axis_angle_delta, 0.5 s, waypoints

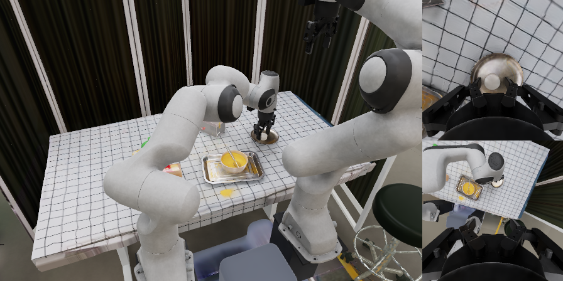R 297 -379 521, 0 0 -100, 32 -95 0, 85. L 506 -337 23, 3 -4 -100, 43 -90 4, 59. Camera -533 262 889, 75 -24 -61, -30 -95 0

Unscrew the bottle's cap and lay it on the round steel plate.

right position: 0.0 0.0 0.1; rotation: 0.03 -0.99 -0.13 0.1; gripper: 8.5
left position: -0.2 0.3 4.3; rotation: 0.26 0.84 0.48 0.2; gripper: 5.9
